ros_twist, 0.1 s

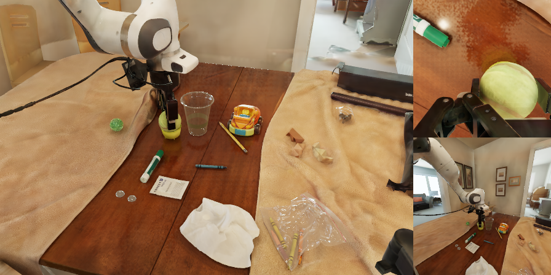R 636 78 55, -2 -2 -100, 65 76 -3, 64. Camera -34 -444 595, 70 41 -58, 51 -86 0

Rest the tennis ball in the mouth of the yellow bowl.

twist: {linear: {x: 0.000, y: 0.000, z: 0.000}, angular: {x: 0.00, y: 0.00, z: 0.00}}
gripper: {position: 0.031}
